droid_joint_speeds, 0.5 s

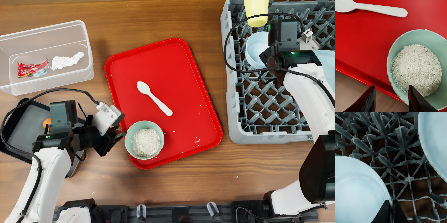R joints 0 99 73 -35 23 52, 418 -311 144, 44 -37 -82, -81 -56 -18, 5. L joints 7 70 33 -34 38 44, 240 167 94, 32 -59 -74, -74 -64 19, 33. Camera 40 23 891, 30 0 -95, -3 -100 -1

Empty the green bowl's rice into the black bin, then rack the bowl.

[-0.01, 0.00, 0.01, 0.00, 0.00, -0.01, 1.00, -0.14, 0.19, -0.12, 0.45, -0.08, -0.23, 0.64]
